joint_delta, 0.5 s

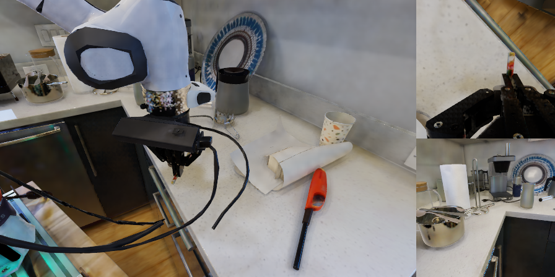R joints -15 -11 -30 -142 -4 134 -63, 326 -326 73, 4 2 -100, -34 94 0, 6. Camera 67 -597 405, 68 48 -55, 57 -82 0

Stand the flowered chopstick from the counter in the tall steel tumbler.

R491505511514478482527494
